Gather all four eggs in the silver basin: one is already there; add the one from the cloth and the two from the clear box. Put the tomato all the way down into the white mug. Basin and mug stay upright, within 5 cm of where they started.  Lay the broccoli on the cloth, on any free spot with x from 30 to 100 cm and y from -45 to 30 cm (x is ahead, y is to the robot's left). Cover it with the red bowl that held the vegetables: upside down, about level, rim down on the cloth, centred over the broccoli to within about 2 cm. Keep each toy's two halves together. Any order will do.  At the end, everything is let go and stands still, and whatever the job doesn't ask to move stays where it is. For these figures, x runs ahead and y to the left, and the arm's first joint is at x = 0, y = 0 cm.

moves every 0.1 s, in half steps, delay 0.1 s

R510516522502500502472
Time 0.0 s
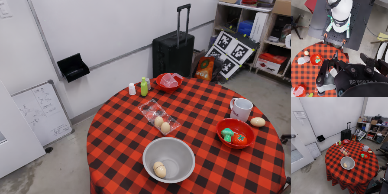C539 R577570300524596482448497414088e661476253

R520532546502500502472
R523536551502498502476
R531544565501498504486
R532550571503498505500
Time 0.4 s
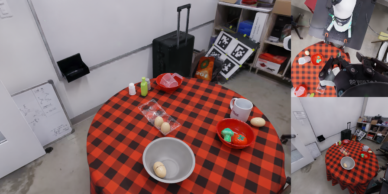C539 R579574305523596483448497415062e661475253

R537554578503496505500
R531544563503496505500
R531546565503496505500
R532548569503496505500
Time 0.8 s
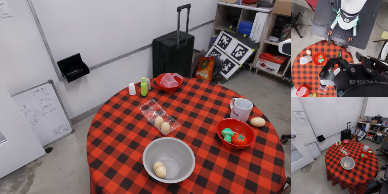C539 R584580314521596484448497414060e658474254

R535552578505496505500
R531544563
R531546565503496505500
R532548569503496505500
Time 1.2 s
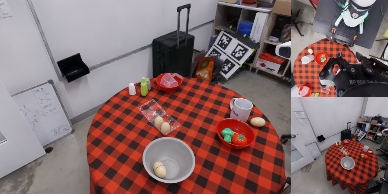C539 R588587323519597486449497414060e654472257

R537552578503496505500
R533544565
R533546565502496502500
R532550569504496503500
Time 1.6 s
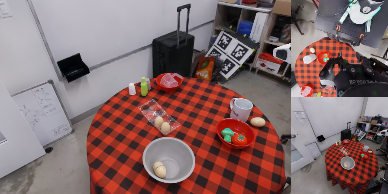C539 R592593332517598487449497414060e650470261

R535554578503496505500
R531544565
R534546567502496502500
R533546573504496503500
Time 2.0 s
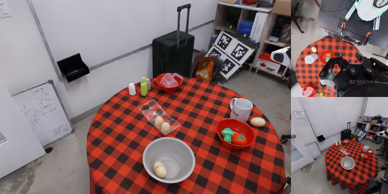C539 R596600341514598488450497414060e644468268

R535550584506496503500
R530542571
R533544575502496502500
R532546579504494503500
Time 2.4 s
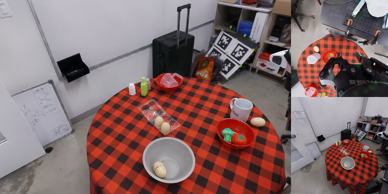C539 R600607349512599490450497413060e639467276

R537552588504494503500
R533544573
R533546573502496500500
R533548577504496501500
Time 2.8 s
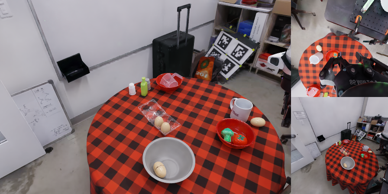C539 R605613359510599492451498413060e633468285

R535552586504496503500
R530546571
R531548573501498504500
R531550577
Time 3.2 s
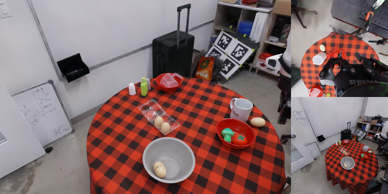C539 R609620368510599493452499412060e628470296

R533554585503498505500
R529546573
R531550575504498503500
R533552577503496505500
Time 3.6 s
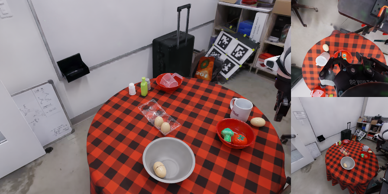C539 R613626377508600494453498412060e623473306

R533554585505496505500
R527546572503496505500
R525550574503498505500
R523552575503498505500
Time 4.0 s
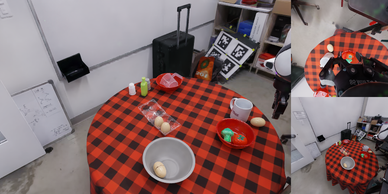C539 R618633387506600496453499412060e620478315

R525556584505496507500
R521548571503496505500
R523550571503498505500
R522548569503498505500
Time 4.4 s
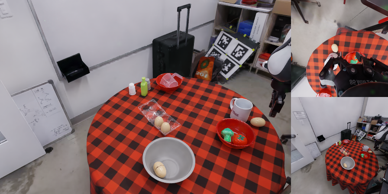C539 R623639396504600497454499411060e619484325

R518544568505498507500
R517540562505498507500
R515534554503498505500
R512528547
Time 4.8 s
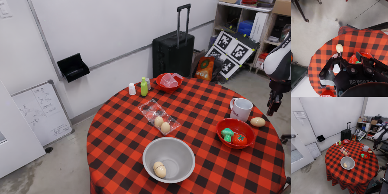C539 R626645403503600498454499411060e621490332

R507522540
R502518533503498505500
R501516529503498505500
R503514527503498505500
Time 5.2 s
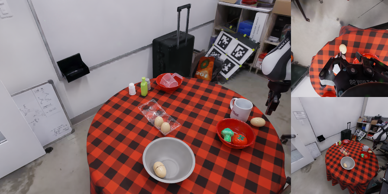C539 R628648408502600498455500411060e621494335

R505514527
R505514527
R502510523
R501508518
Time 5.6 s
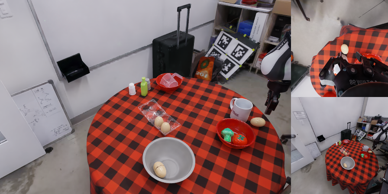C539 R629650410502600499455500411060e622496337

R497504514
R496502509
R496502509
R497500508
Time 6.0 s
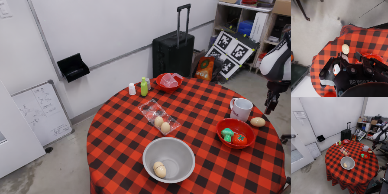C539 R629651411502600499455500411060e622497338

R499500508
R501500506
hold
hold
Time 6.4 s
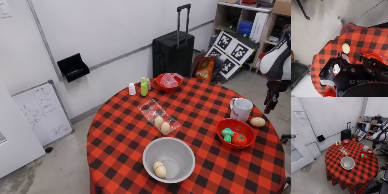C539 R629650412501600500455500411060e623497338

hold
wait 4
R498520502503496507500
R498542502506494513500
R498568502509490520500
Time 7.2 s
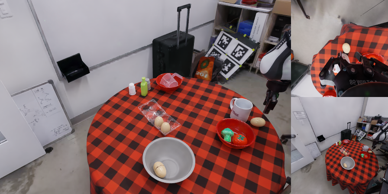C539 R628651412499600501456500410060e624498339

R502582500508490522500
R504576501507490518500
R501568504504494511500
R495556507503496507500
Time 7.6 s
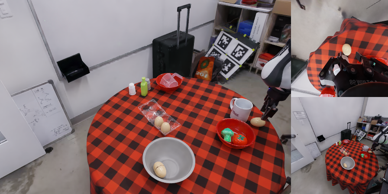C539 R628662411489599504460500408060e633504344

R486544508
R485536505
R489524504
R493520503
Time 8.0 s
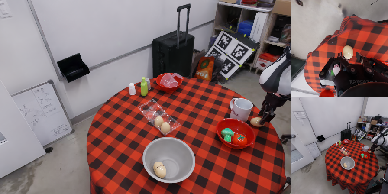C539 R627669412487599505461500408060e636510348

R495518503
R496520501
R496522501
R496522499
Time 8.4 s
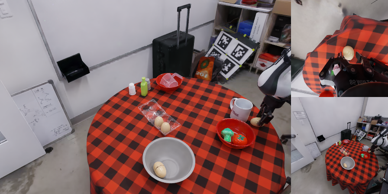C539 R627671412487599505461500408060e636512349

R498520500
R498514502
R498508502
hold
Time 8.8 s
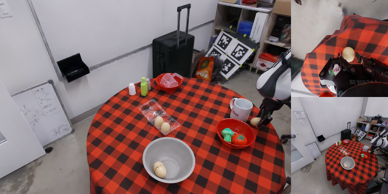C539 R627674412487599505461500408060e636514350

hold
hold
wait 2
R500500498500500500460
R500500498500500500460
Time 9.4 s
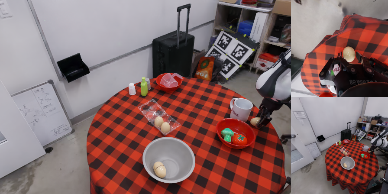C539 R626674412487599505462500408058e636514350

R500500498500500500460
R500500498500500500460
R502500498500500500460
R502500498500500500460
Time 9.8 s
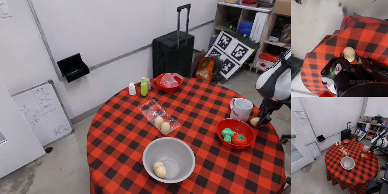C539 R626674412487599505462500408046e636514350

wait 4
R499466492
R501434486
R501386486
R499342486
R499360482
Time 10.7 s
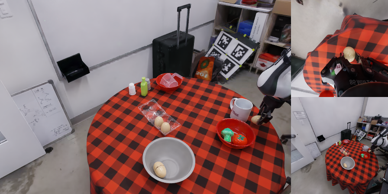C539 R627669413487599507462501408046e636510348

R474360465
R451370446492506497490
R427406434492508497490
R411434429493508495490
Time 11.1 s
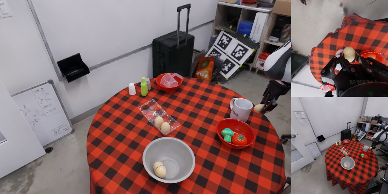C539 R623651413486599507462502408046e634497339

R410460426493508495490
R436476439493508493490
R443482447495510493490
R444482449497510493490
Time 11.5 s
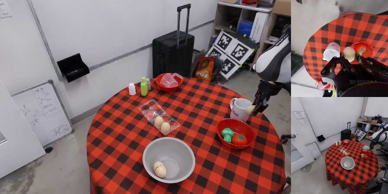C539 R609647404487599505460499408046e626492334

R434480447497512493490
R445478455499510494490
R442476453499510494490
R440476452499510494490
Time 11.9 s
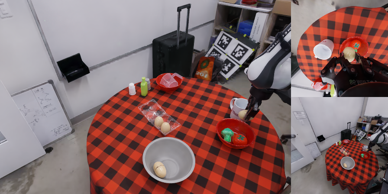C539 R599648398488599503458498409046e620491332

R432476447499510494490
R445476455501508494490
R441476455501508494490
R439476454499510494490
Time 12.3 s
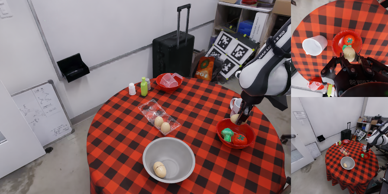C539 R588648392490599503455498411046e613490329

R434478451499510494490
R445478457499508494490
R441478455499508494490
R441478455501510494490
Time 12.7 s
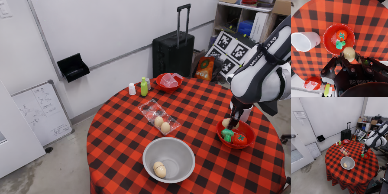C539 R577647386491600502453498412046e607489326

R434478451499510494490
R447478458501508494490
R443478457499508494490
R441478457499508494490
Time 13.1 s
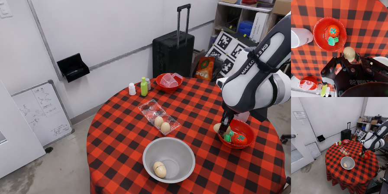C539 R567647380493600502450498413046e601489322

R433478453499508494490
R444478461499508494490
R440478461499508494490
R436480462497508493490
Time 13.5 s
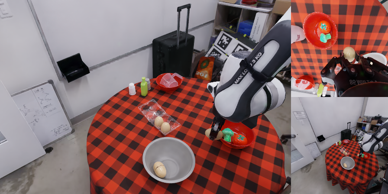C539 R557647373494600503448499415046e595489318

R428480458497508493490
R441482467497508493490
R437484464497508493490
R435488464498508491490
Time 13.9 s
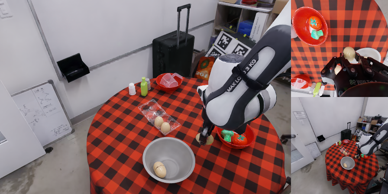C539 R546646367494600502446499416046e591489313

R428490460498508491490
R441492469498508491490
R437496468498508491490
R434500470498508489490
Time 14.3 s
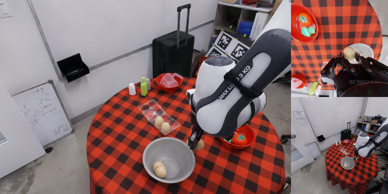C539 R536645360495600501444498417046e587490309

R427502466500508490490
R440502475500508490490
R447526478499506492490
R458550484500506490490
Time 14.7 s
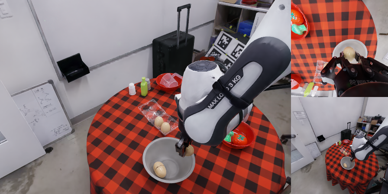C539 R526645354496600500442497419046e582492306

R462570487500506490490
R471588493501506492490
R478592498501506494490
R485586503503504496490
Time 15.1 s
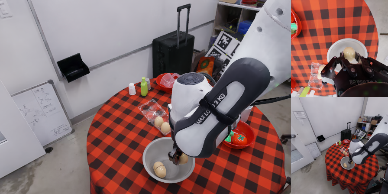C539 R521656351499600499441499419046e576499306

R489572506
R486554508
R486540508
R486530508
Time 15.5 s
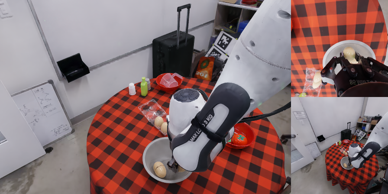C539 R522665351500600500441500419046e571506308

R487524506
R487520504
R489520502
R489520502
